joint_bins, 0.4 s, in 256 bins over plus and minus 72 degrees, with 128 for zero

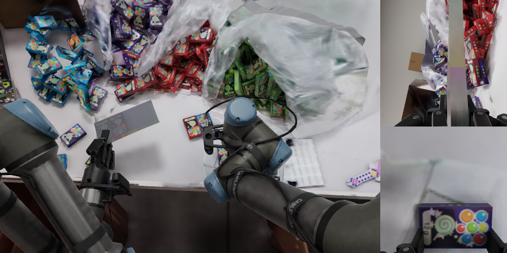R joints -52 -108 -123 -41 90 -54, 454 -116 11, 0 0 -100, 100 3 0, 71. L joints -57 -153 -149 119 51 80, 486 262 125, 99 -13 -6, -8 -21 -97, 23. Camera 81 22 1023, 43 -1 -90, -2 -100 0

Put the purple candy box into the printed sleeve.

128 128 128 128 128 128 255 128 128 128 128 128 128 0
